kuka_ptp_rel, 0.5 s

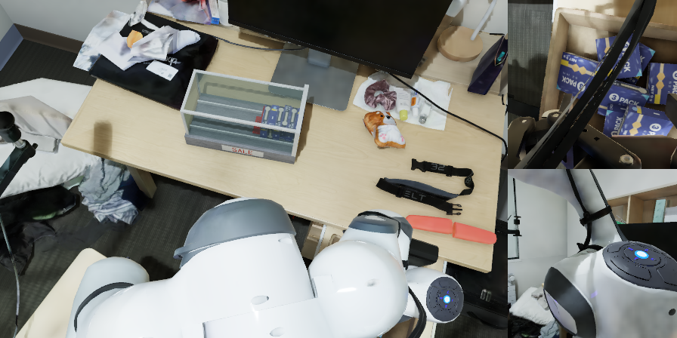R joints -69 28 17 -131 24 156 97, 345 -383 92, 23 17 -96, 15 -98 -14, 88. Camera 49 -212 1122, 39 17 -90, 40 -92 0

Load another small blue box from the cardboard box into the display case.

PTP_REL {A1 8.16, A2 1.58, A3 -10.94, A4 -1.82, A5 -7.91, A6 6.49, A7 14.94}
